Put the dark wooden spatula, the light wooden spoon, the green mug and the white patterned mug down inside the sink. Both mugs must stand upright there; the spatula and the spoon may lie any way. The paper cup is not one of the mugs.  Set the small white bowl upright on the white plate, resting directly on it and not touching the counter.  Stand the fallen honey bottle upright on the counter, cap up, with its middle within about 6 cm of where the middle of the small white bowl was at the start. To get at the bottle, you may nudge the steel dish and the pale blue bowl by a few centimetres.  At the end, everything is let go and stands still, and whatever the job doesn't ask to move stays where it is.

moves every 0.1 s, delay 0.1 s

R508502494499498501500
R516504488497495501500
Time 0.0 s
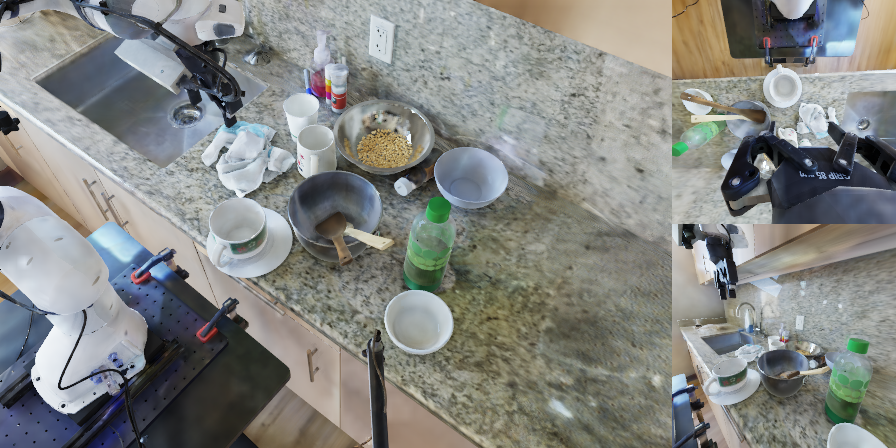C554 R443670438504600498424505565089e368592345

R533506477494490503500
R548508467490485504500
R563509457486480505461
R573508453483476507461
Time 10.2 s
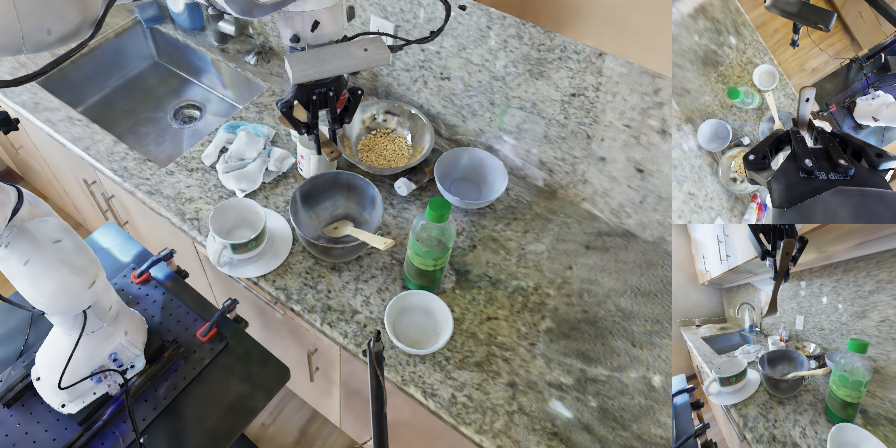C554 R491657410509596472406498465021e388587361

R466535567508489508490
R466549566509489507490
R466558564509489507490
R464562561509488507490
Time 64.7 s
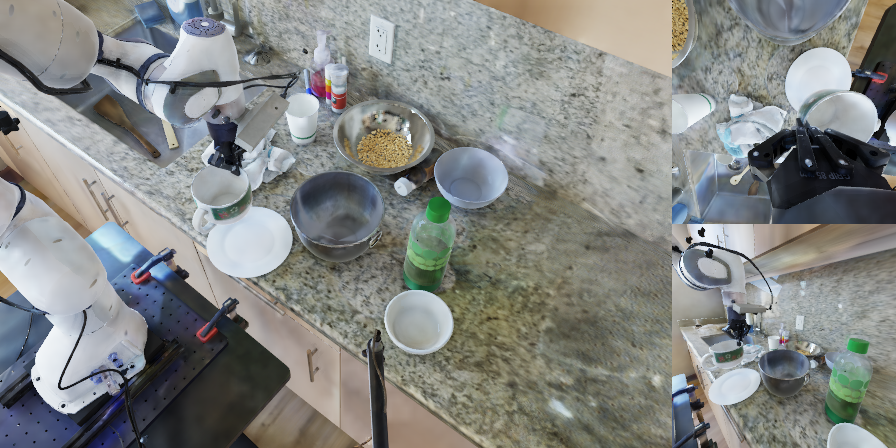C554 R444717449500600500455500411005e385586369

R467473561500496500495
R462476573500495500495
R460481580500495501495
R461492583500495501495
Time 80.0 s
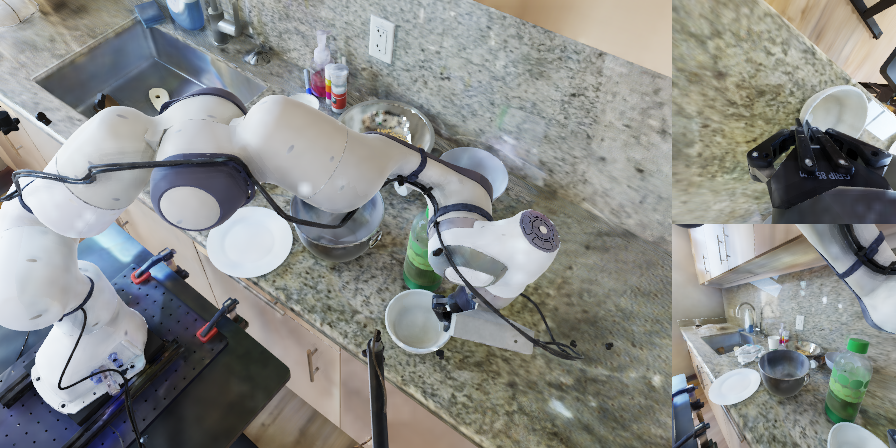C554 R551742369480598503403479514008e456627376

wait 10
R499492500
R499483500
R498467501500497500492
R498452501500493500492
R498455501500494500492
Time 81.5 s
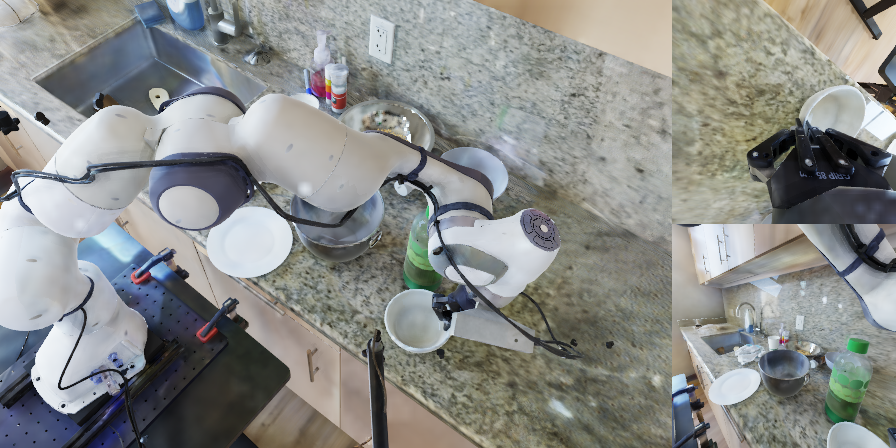C554 R551740370480598504403480512008e455626376

R497462499499496501492
R496473498498497501492
R496482496497498501492
R496486496497498501492
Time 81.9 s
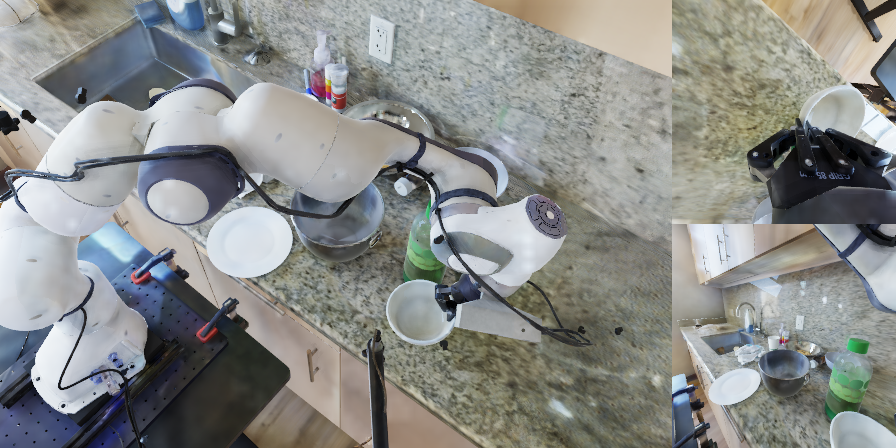C554 R551734371480598505403480510008e453623375

R497485496497498501492
R497485497
R498488498
R499493499
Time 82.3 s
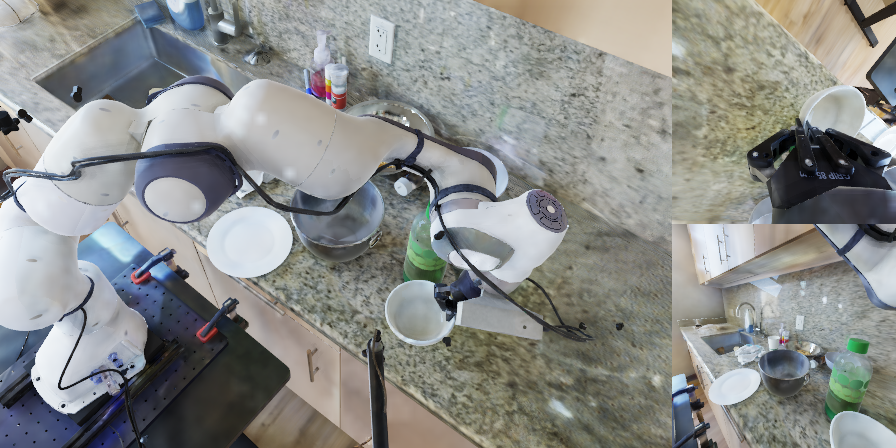C554 R551731370480598503402479508008e453622375

R500498499
R500502499
R500503499
R500503500
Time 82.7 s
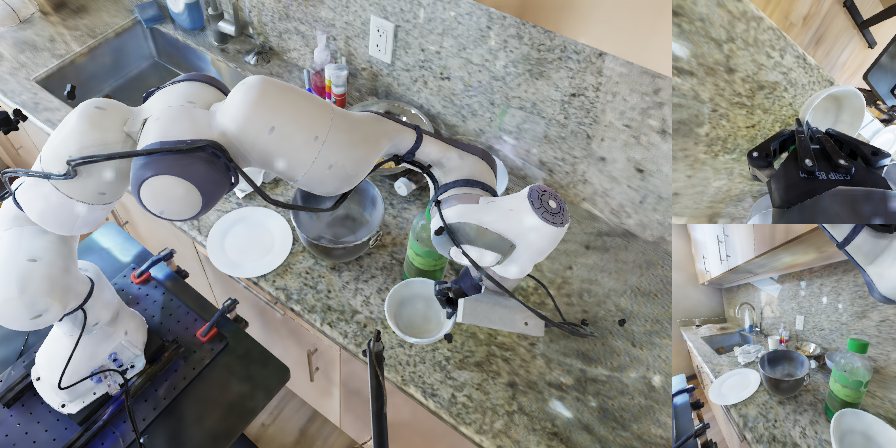C554 R550730370479598502402479508008e452621375

R501502500
R502501500
R503501500
R503501500
R503501499
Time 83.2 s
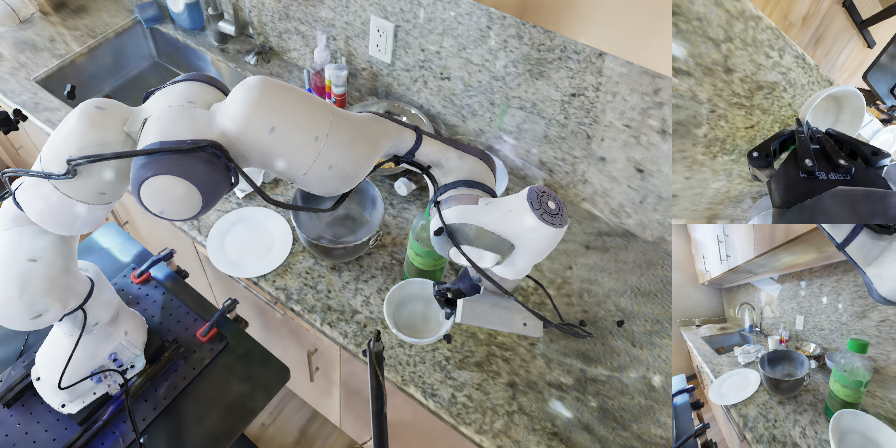C554 R550730370479598502403479508008e452621375

R503501499
R503501499
R503501499
R503501499
R503501499
R503501499
R502501499
R502501500
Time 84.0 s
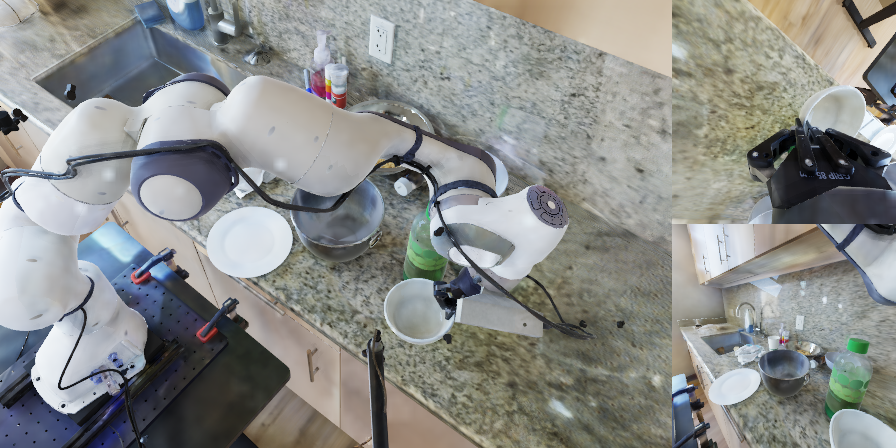C554 R550730369479598502403479509008e452621375

hold
hold
hold
hold
hold
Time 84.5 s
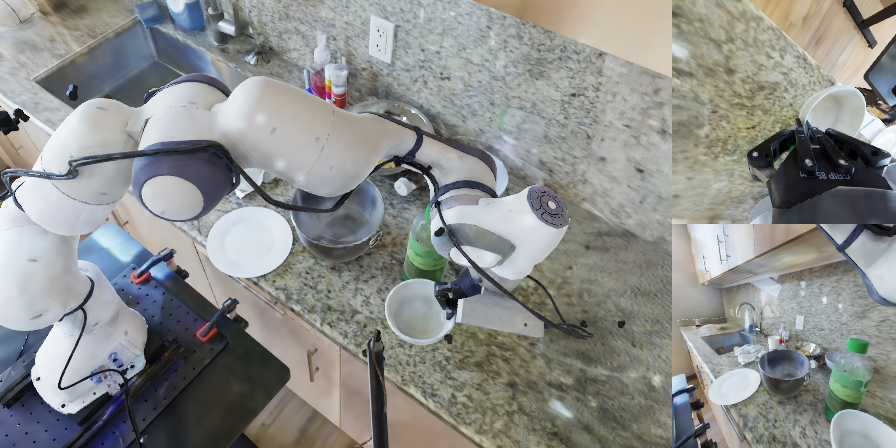C554 R551730370480598502402480509008e452621375

hold
R498483501500495500492
R496465503500490500492
R488441508500481501492
R478421514501474501492
R465412522502468502492
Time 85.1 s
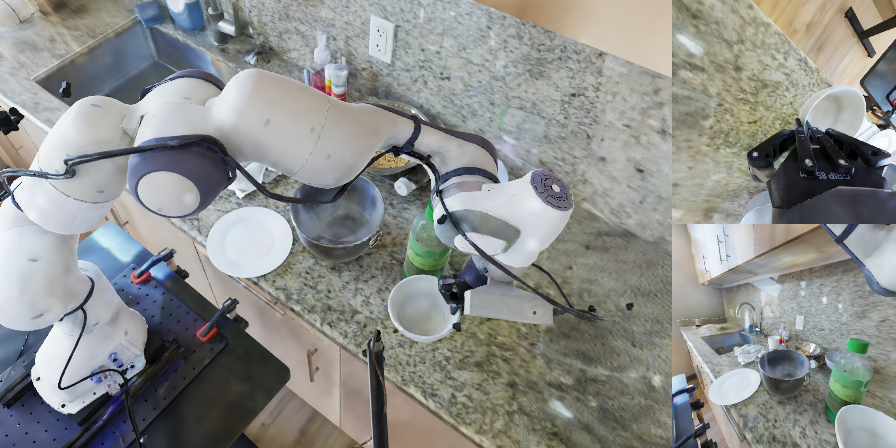C554 R551720370481598497402480497008e449617376

R455412528502465502492
R440424536503463502492
R429436541503461502492
R417453546502460503492
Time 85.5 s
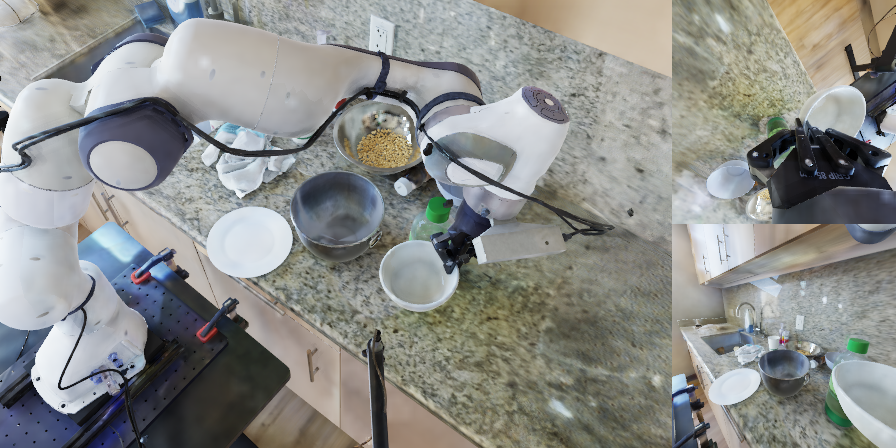C554 R542695379483598491408481465008e436605377

R409465548502460503492
R402481548502460503492
R400491546502461502492
R400505543502462501492
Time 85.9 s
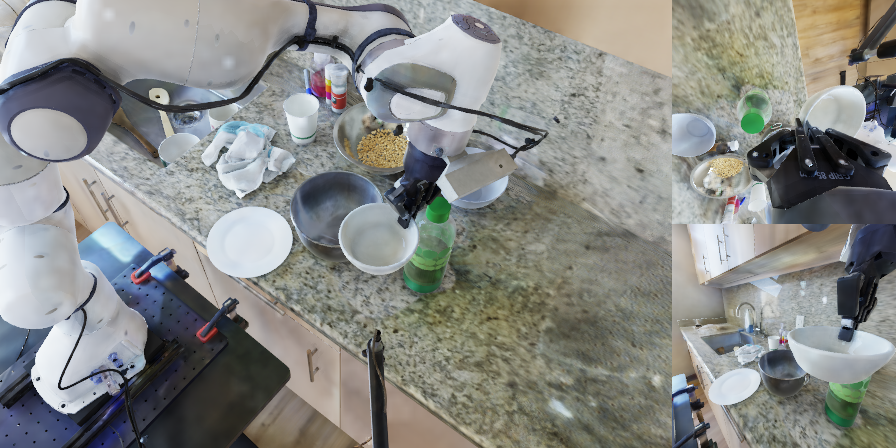C554 R520685395484598485428478434008e418594377

R402514540501463500492
R404524538501468499492
R407530537501471499492
R412535538502480499492
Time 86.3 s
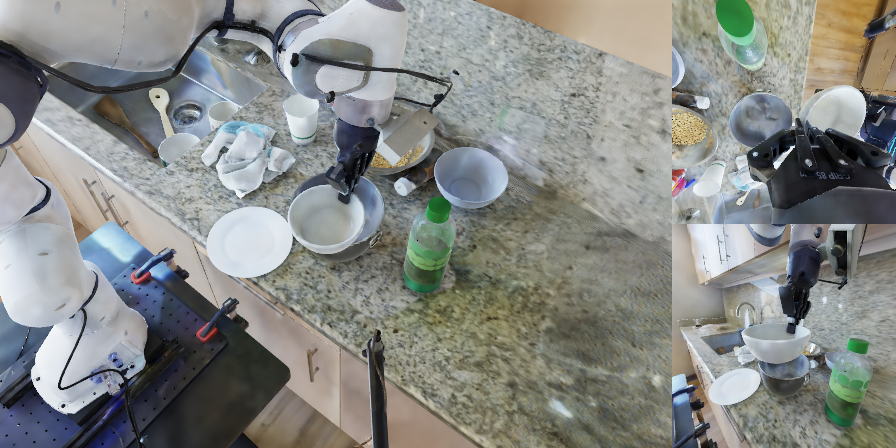C554 R495690409488597481451478416008e400588374

R416538539501487499492
R423539544501493498492
R427540550502497499492
R434545552
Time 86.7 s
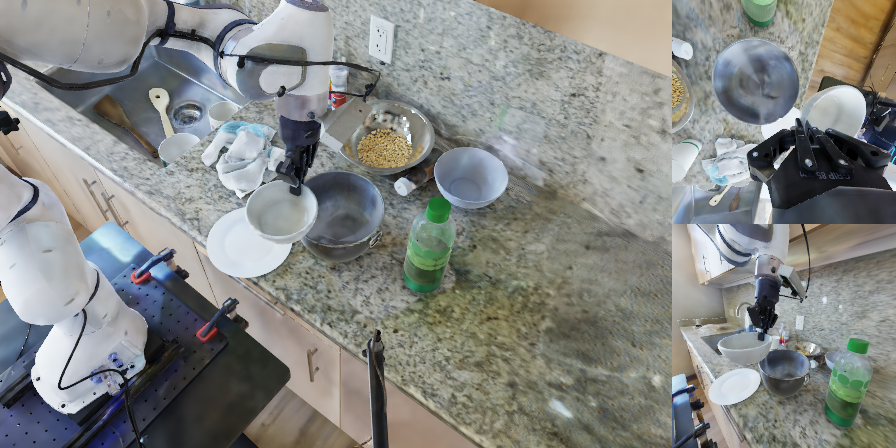C554 R474701422491597479461477411008e392587372

R441550551
R453561542
R463572535
R475574522
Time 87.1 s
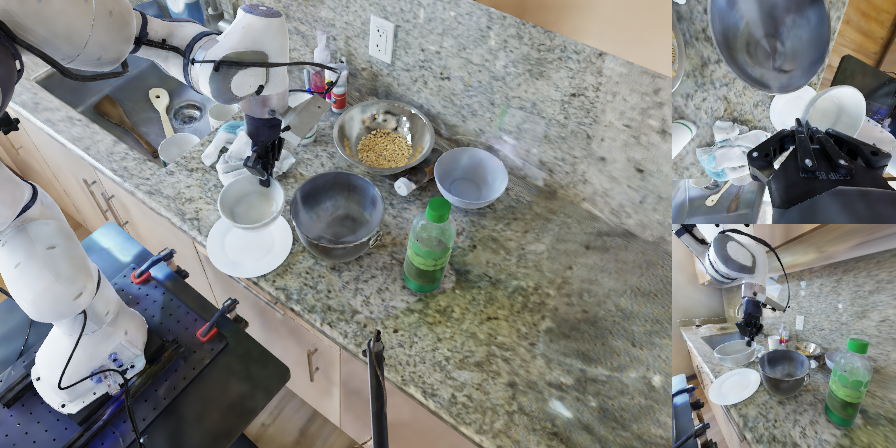C554 R460716437493598481462480410008e394588377

R482573512
R489559504
R493546500
R495533498
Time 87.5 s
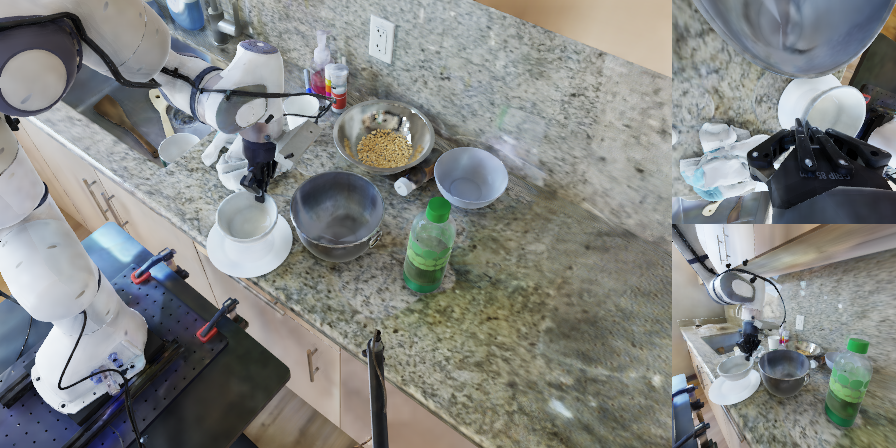C554 R456735441491598482461479410008e404591386

R496525497
R496515496
R497508496
R497503495
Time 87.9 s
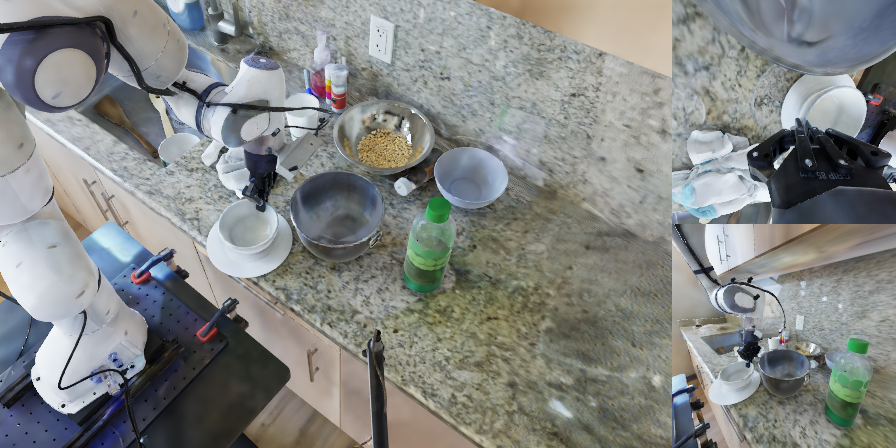C554 R456741441490598482461479410008e408592389

R497503495
R497503495
R497503495
R497503495
R496503496
R496503496
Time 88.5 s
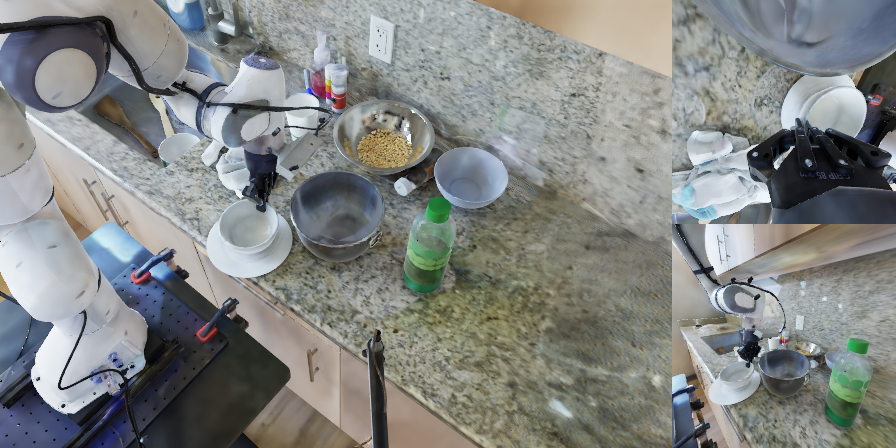C554 R456741441491598481461479410008e408593389

R496503496
R496503496500500500532
R496503496500500500532
R496503496500500500531
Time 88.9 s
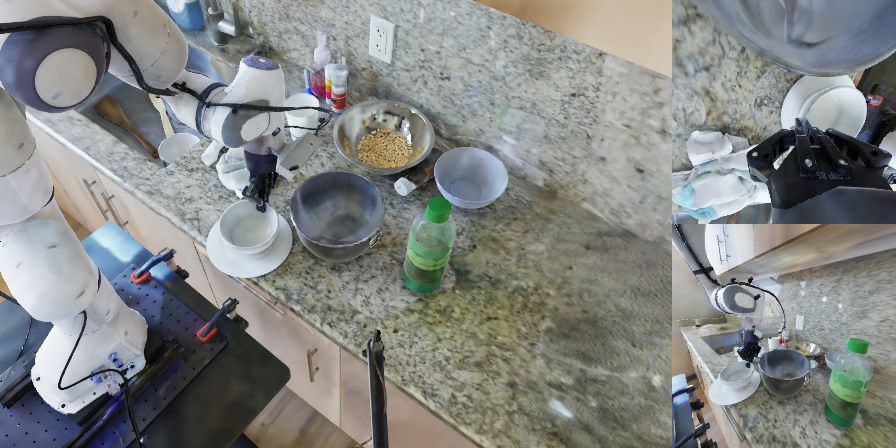C554 R456741440491598481461479410018e408593389

R497501497500500500521
R499499499500500500511
R501497501
R501497501
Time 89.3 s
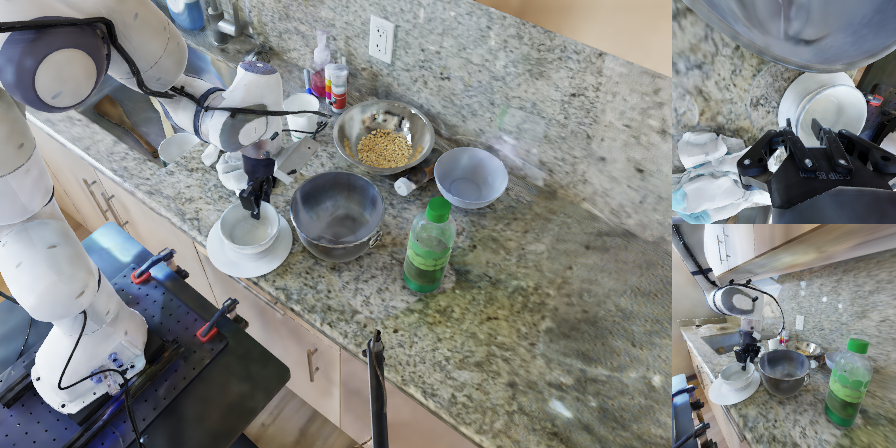C554 R455742439491598481461479410039e408592389

R501497502
R501497501
R501497501
R501498501
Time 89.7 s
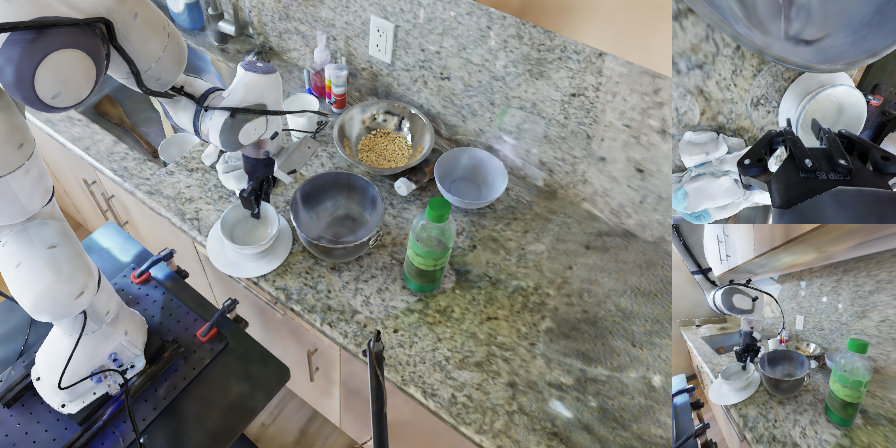C554 R455742440491598481461480410039e408592389

hold
hold
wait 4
R500490502
R501480504
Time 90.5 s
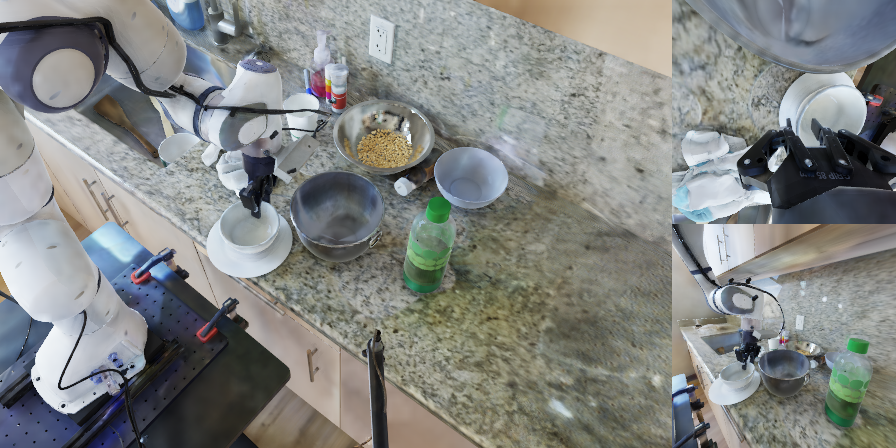C554 R455741440491598481461480410039e407592388

R507463508500504499500
R511449512500509499500
R524441518501519498500
R534439523502527498500
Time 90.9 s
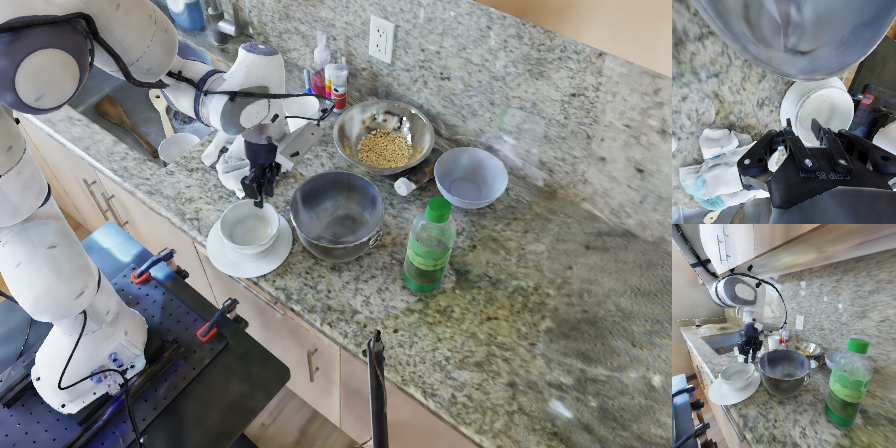C554 R459729442493598480455479413039e404591386

R546447526503533497462
R554457527503536498462
R558469527503538498466
R560478528503538499476
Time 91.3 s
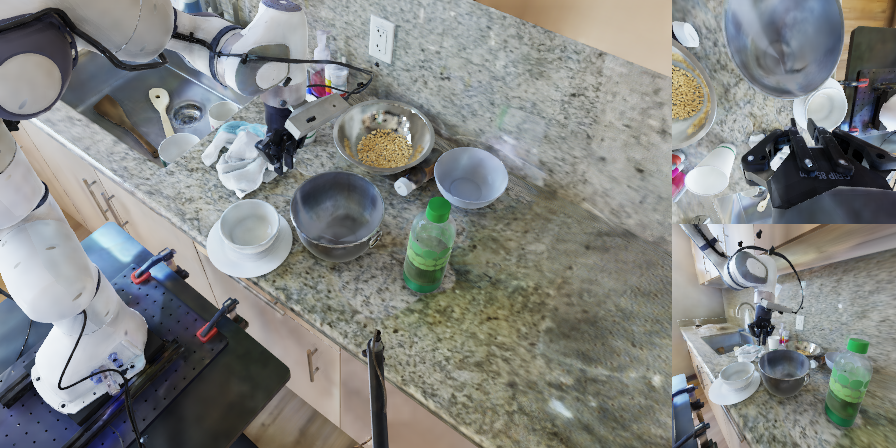C554 R474712448494599485427485433016e404590384

R561486529503539500486
R561490529503539500500
R563493527503539500500
R564494526502538499500
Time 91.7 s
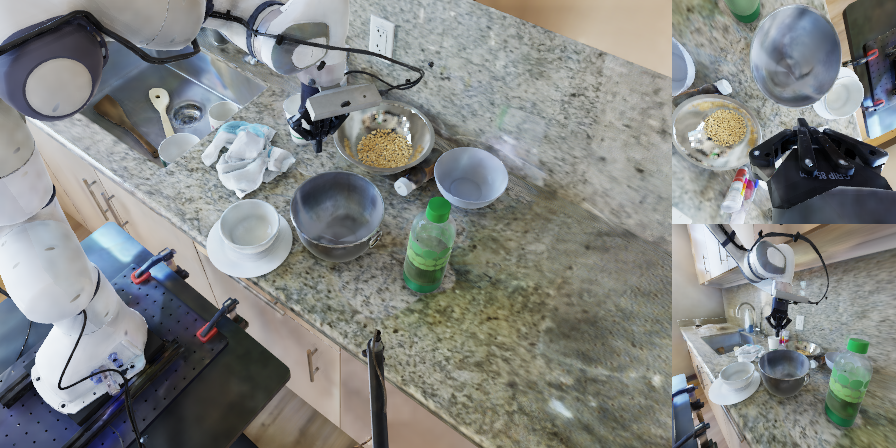C554 R492705454494599490406491466001e412594388

R566498524502538499500
R567501522503538499498
R569507520503538499498
R571511518503538498498
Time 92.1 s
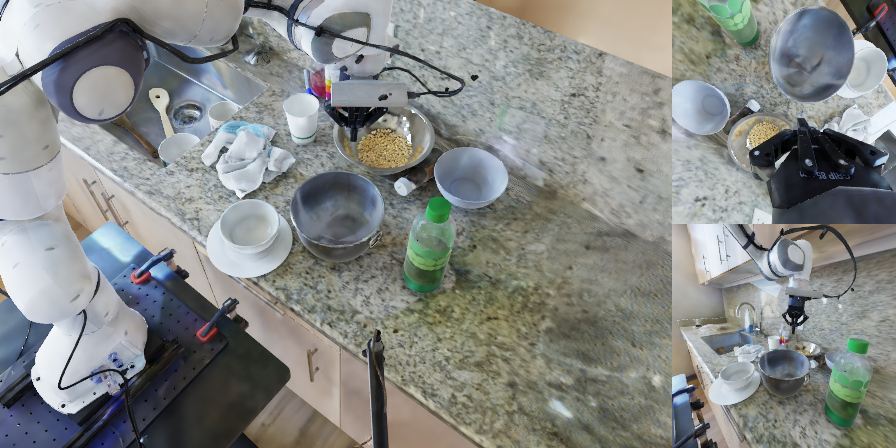C554 R511702458495600494400495504001e422600393

R573518516503538498498
R574523516503538498498
R573533515503537498498
R572542515502536498498
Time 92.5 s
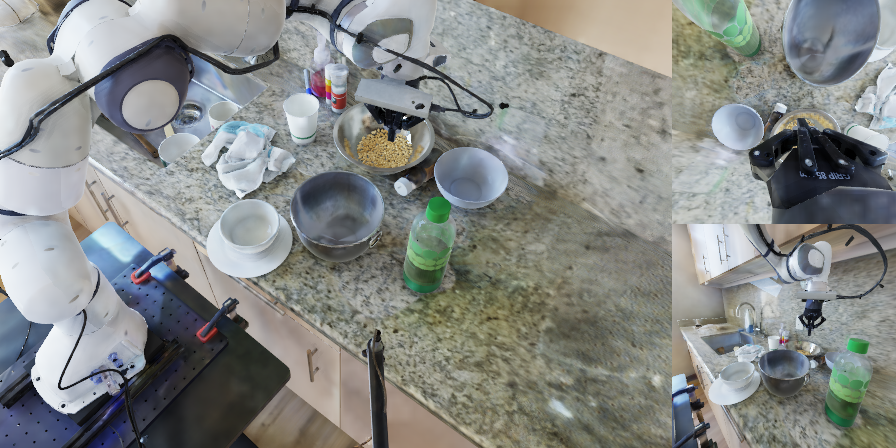C554 R531706459498600498409499542001e433610399

R558551515502531498498
R544557516502526498498
R527550516502516499498
R517540516502509499498
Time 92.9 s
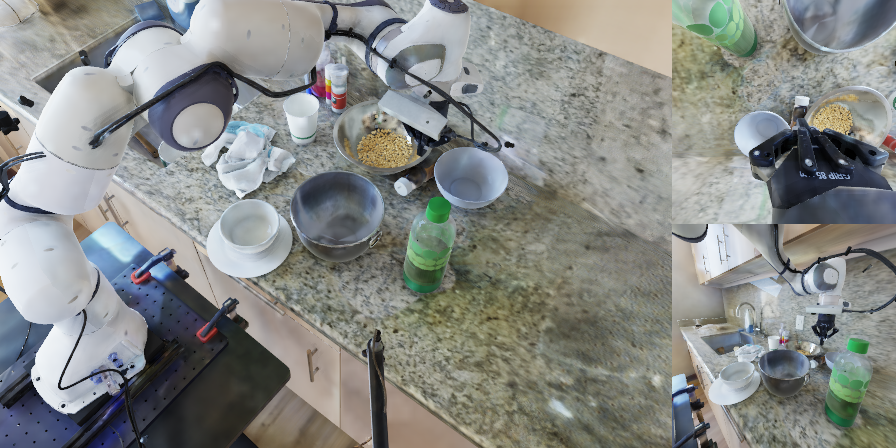C554 R545720460499600498425501566001e443622404

R511524515502504499498
R508512513502502499498
R506506512
R505504511
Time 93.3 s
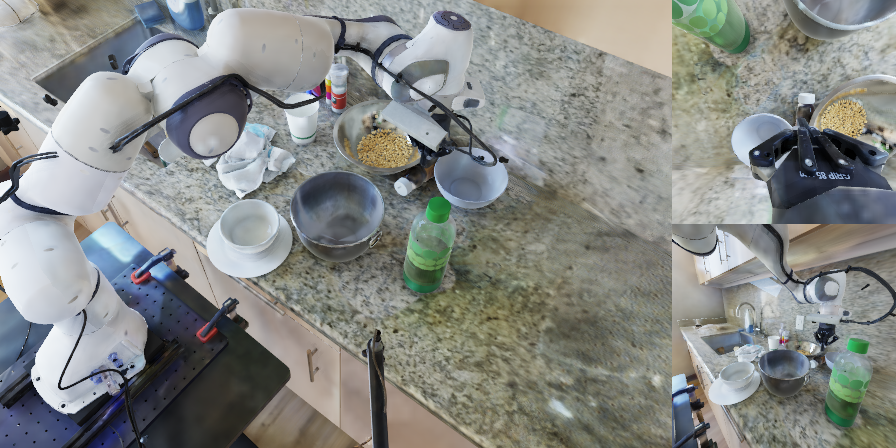C554 R546725461499600498427501569001e446627405

R504505511
R503506510
R502507508
R502506507
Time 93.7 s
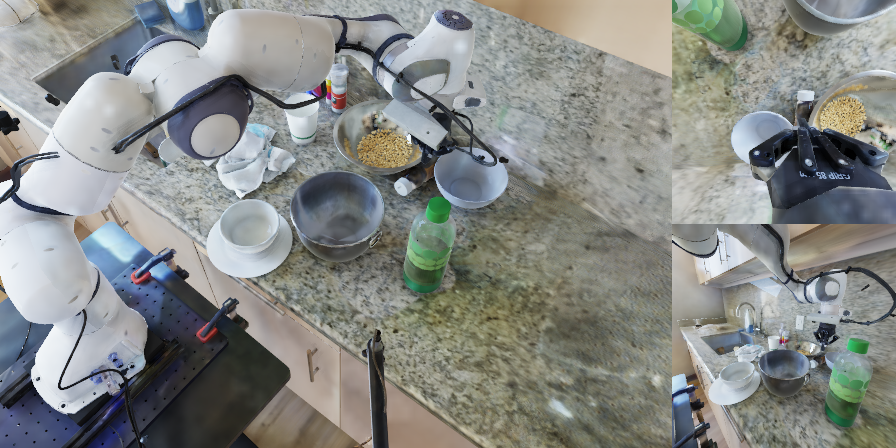C554 R547725462499600500428500570001e446628406

R502503505
R501501502
R501499500
R500498498
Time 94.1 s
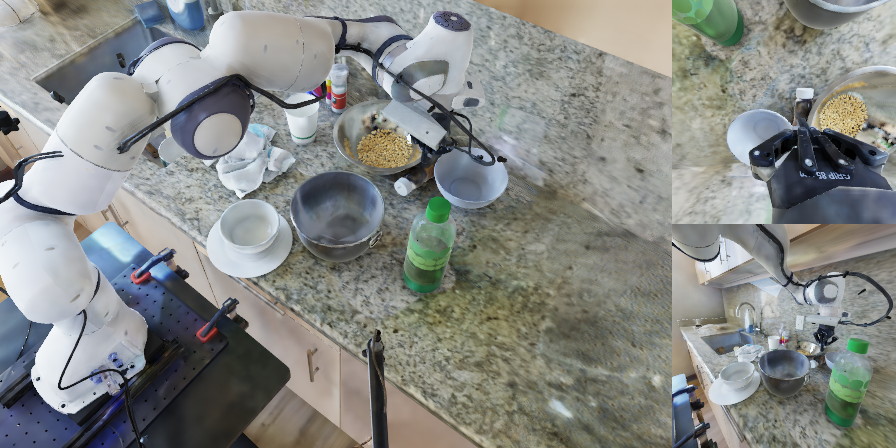C554 R547726464500600499428500569001e446630407

R500499498
hold
hold
hold
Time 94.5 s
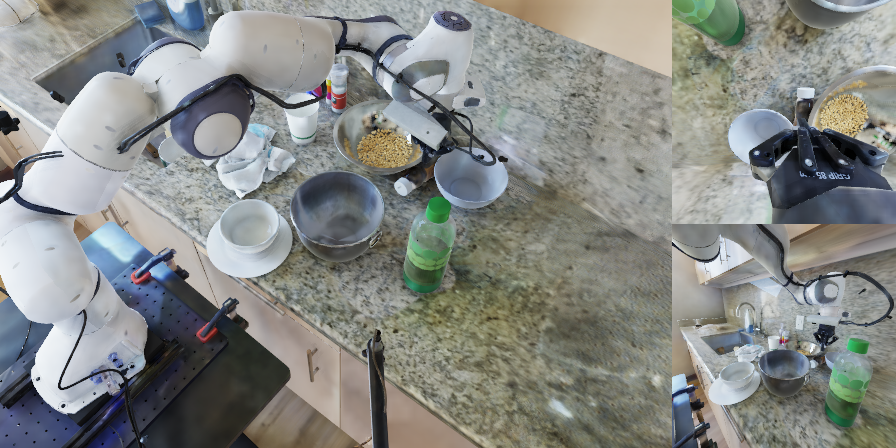C554 R547726464500600499428500569001e446630407

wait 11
R498499500
R498508500
R498517500
R498526501
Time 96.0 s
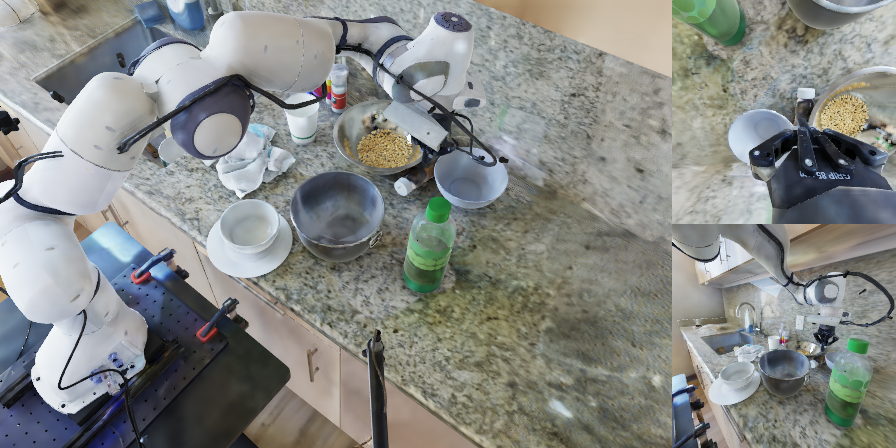C554 R547727463500600499428500569001e446630407

R498532502
R498528507
R497521512
R496512517
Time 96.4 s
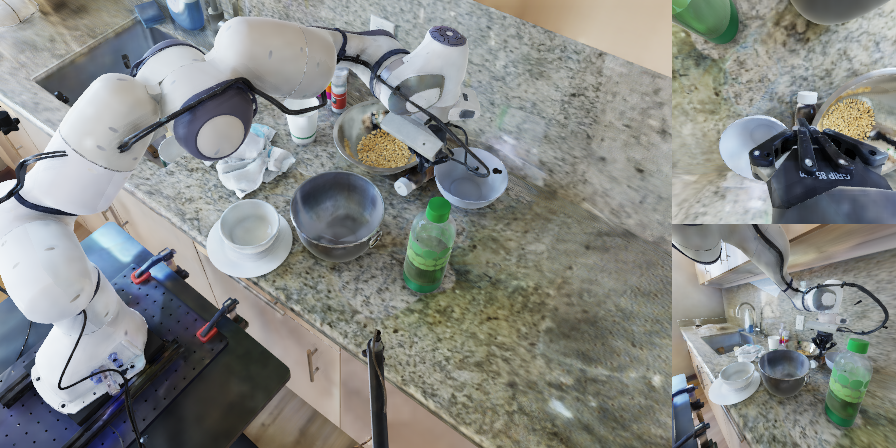C554 R545735464499600500427500569001e447631408

R495506520
R494503522
R494503523
R494503524
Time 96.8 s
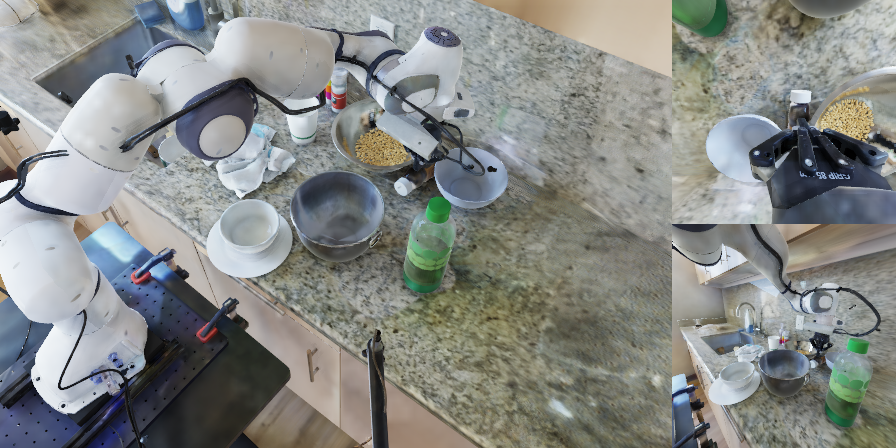C554 R543736468499600500426499567001e446632409

R494503523
R497503518499503499498
R501503513499503498498
R501500498504503499498
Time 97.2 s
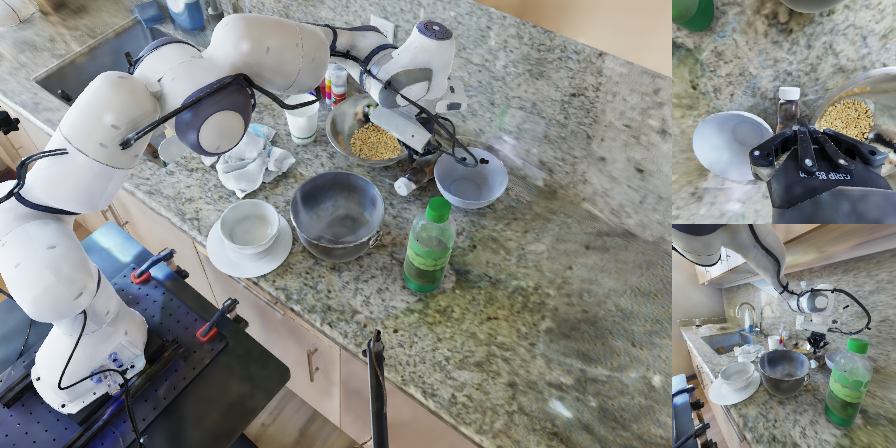C554 R540736472499600500426499567001e445631410

R499497486508504500498
R494493470514504502498
R488488458518503504498
R485485457517503504540
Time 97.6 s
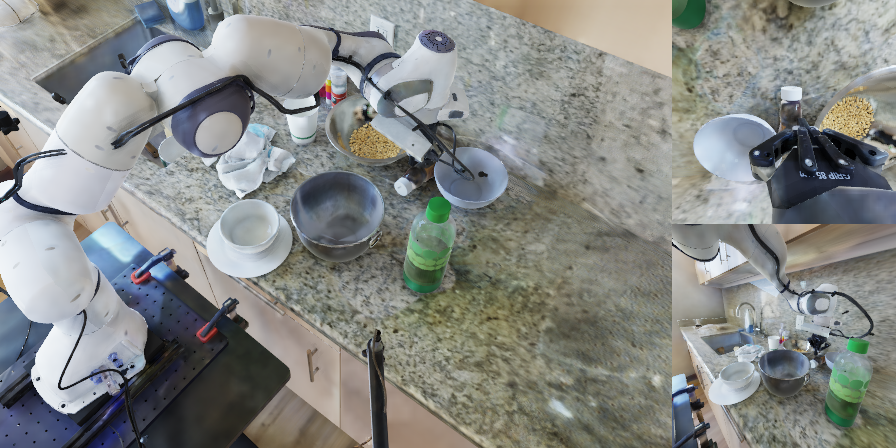C554 R542736468498599512428490569001e445627405

R482484462514502503540
R483488478509501502540
R484493492504500501540
R488497501502499500534
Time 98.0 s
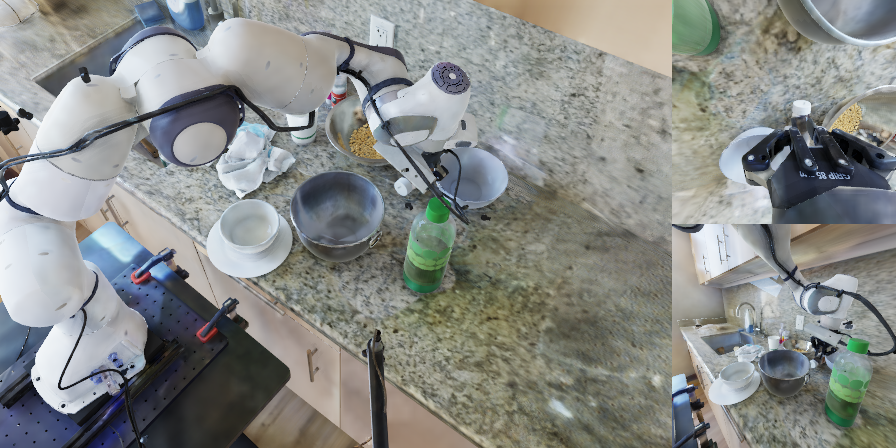C554 R540732457495597524431480569034e445619396

R492499504501499500524
R495500503500500500515
R498500501500500500505
hold
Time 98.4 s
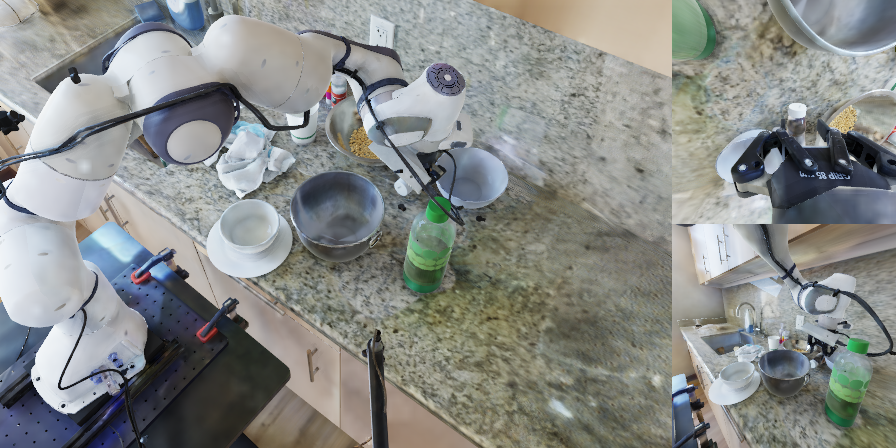C554 R538732458495597524430479568058e444618396

hold
hold
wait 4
R500500500500500500522
R500500500500500500522
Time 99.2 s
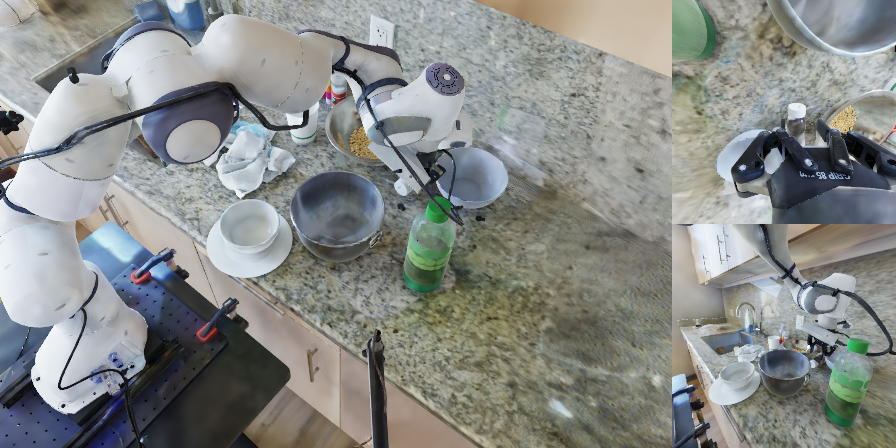C554 R538732458495597524430479568061e444618395

R500500500500500500518
R500500500500500500509
hold
hold
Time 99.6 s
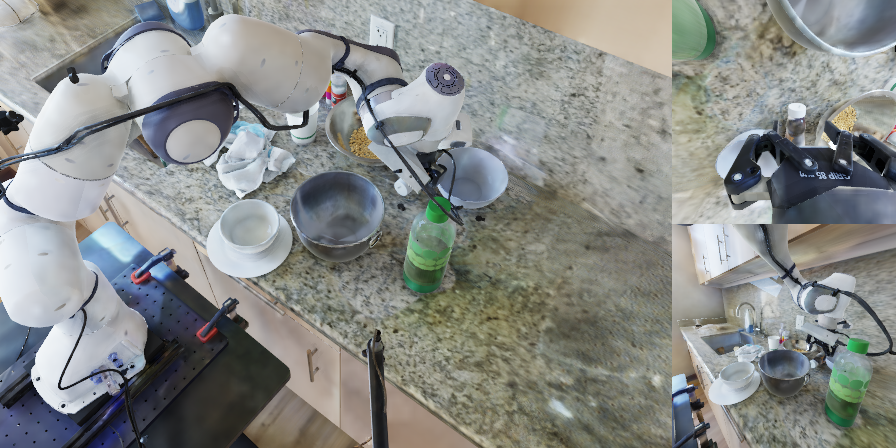C554 R538732458495597524430479568080e444618396

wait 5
R499508502500500501500
R498515503500500502500
R497526505501499504500
R498535508501499505500
R500539509501499505500
R503539510501499505500
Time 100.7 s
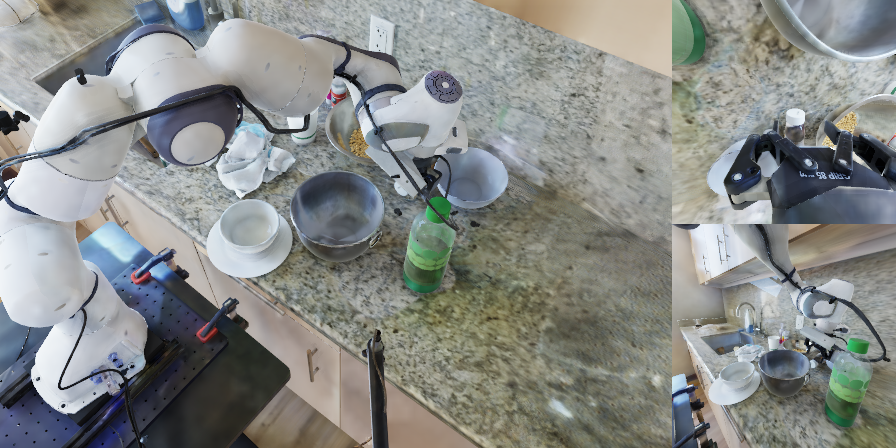C554 R534739458491597524431476568080e445620396

R507531509502499504500
R509524509502499503500
R511514507
R511508505
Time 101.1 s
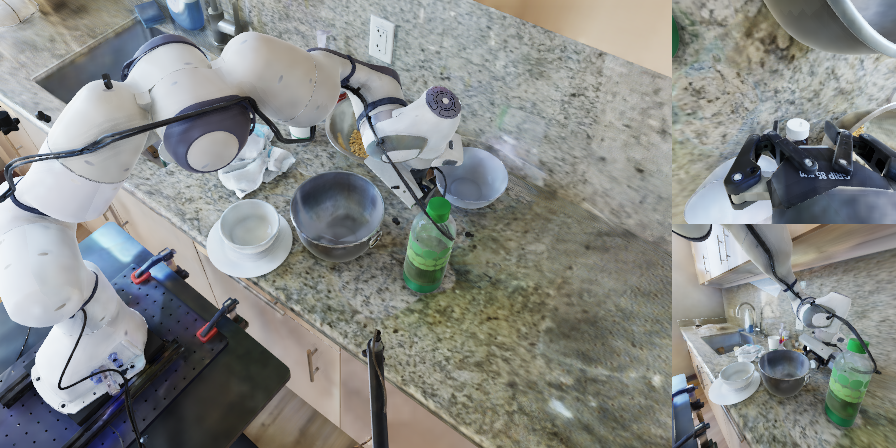C554 R533746460488596524431474568080e448624398

R510504504501500501460
R509503503501500501460
R507503503501500501460
R507504503501500501460
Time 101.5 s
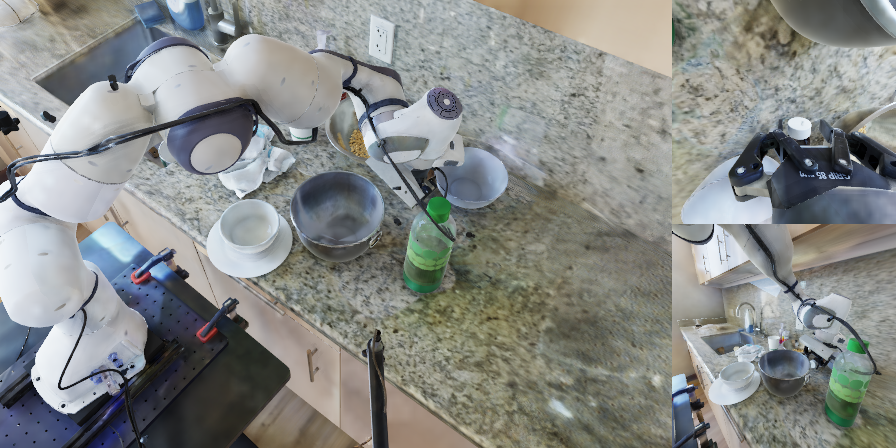C554 R534746460488596525431474568056e449626398

R506504502501499502460
R505503502501499501460
R503502501501499501460
R502502501500500500460
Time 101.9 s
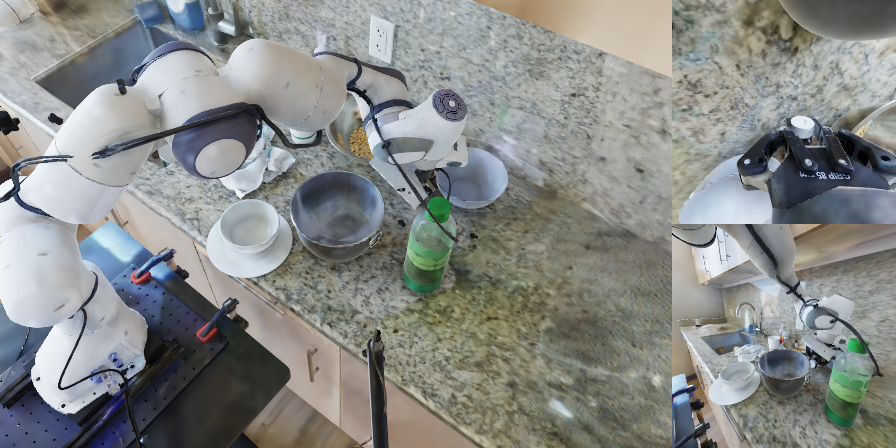C554 R536747461487596526431472567039e450627398

R500502500500500500460
R499502500
R499502500
R499502499
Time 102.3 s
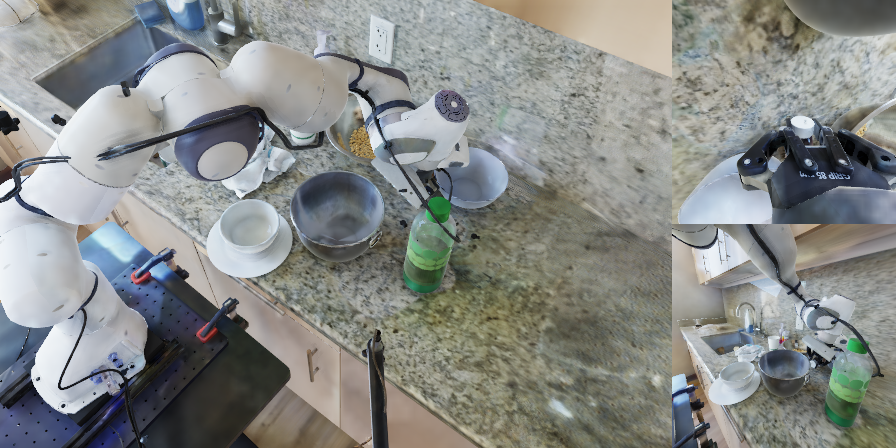C554 R536747461486596526431472567039e450628398

R499502500
R499501500
R499501500
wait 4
R495495497496498500490
R492490495492496500490
R488483491489494500490
R486476488487494500490
R484465482485494500490
R484455477485494499490
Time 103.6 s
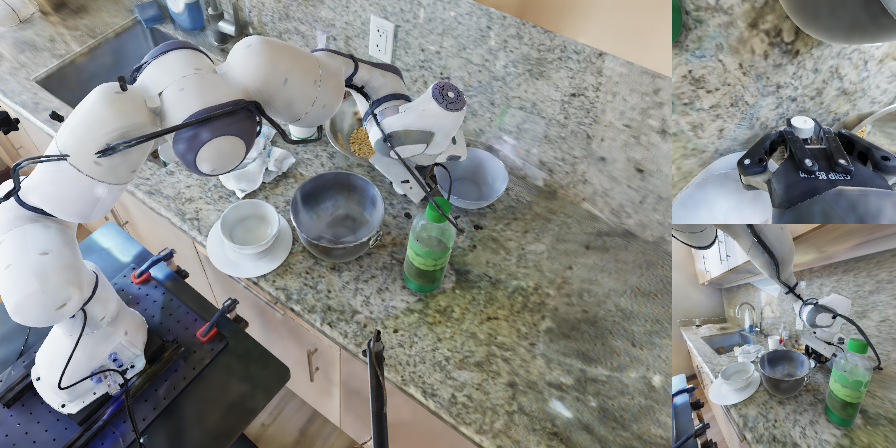C554 R533746460485597517426477564039e448626399

R486446472486495497490
R486440470487496496490
R485438469488496495490
R484438469490497495490
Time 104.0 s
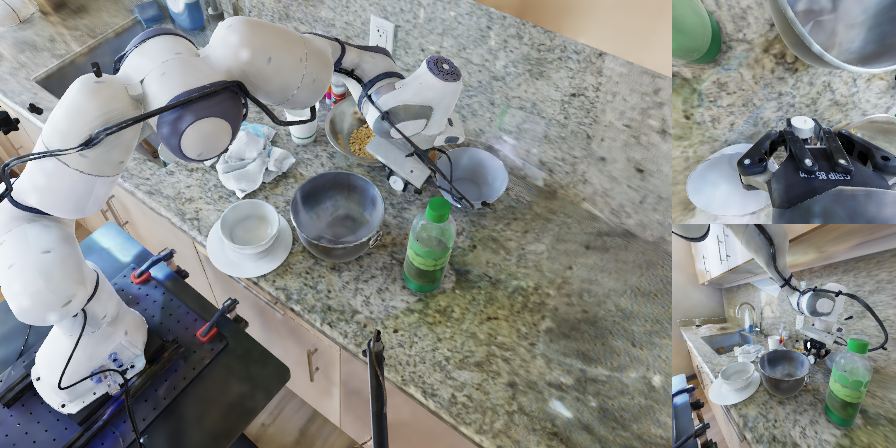C554 R531735455487599506421486560039e444621400

R486451476493498496490
R487464482495500497490
R490476486496501498490
R492483488496501499490
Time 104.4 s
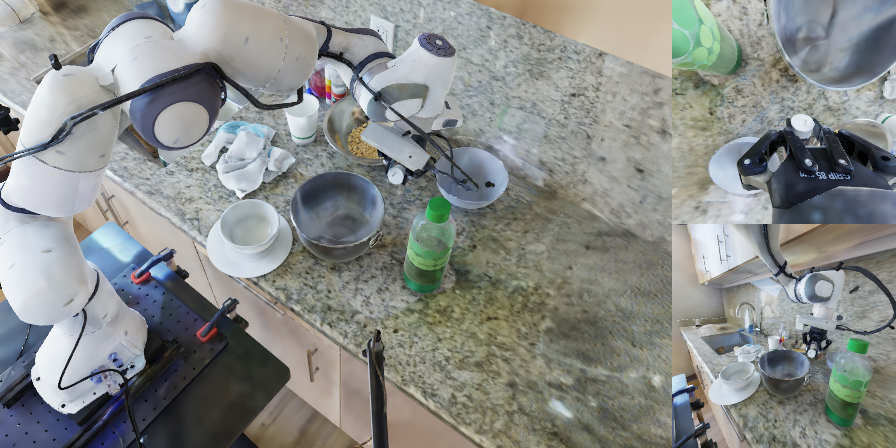C554 R529727452489599502419490558039e439615398

R494484489496502499490
R496483490496502498490
R496483492497502498490
R496487495
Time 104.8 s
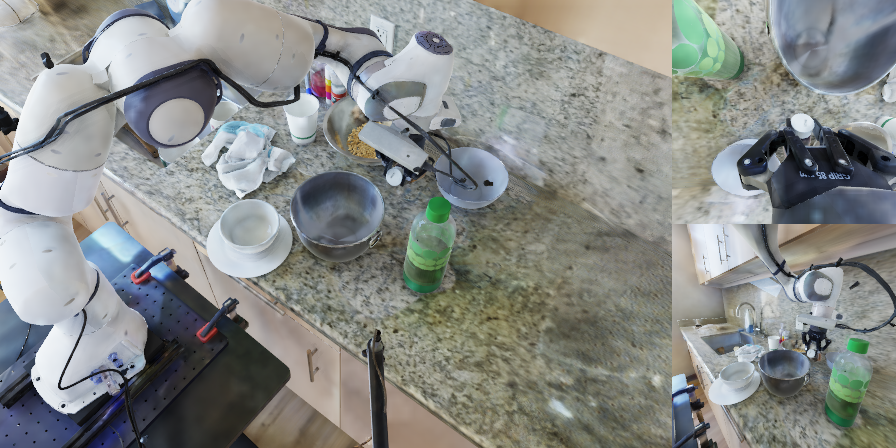C554 R529725450490600500420492559039e438613398

R497492497
R499498498
R500502499
R501504500
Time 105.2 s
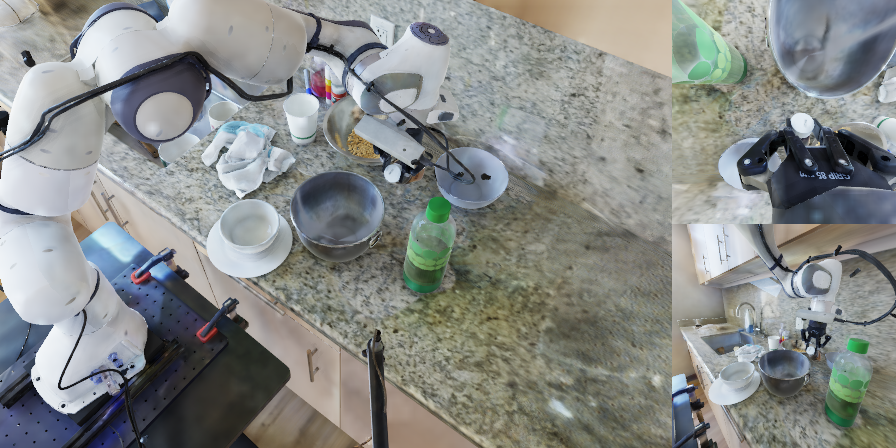C554 R528722449491600499420493560039e436611397

R502504501
R503502502
R504502502
R504502502
R504502502
R504502502
R504502502
R504501502
R504501502
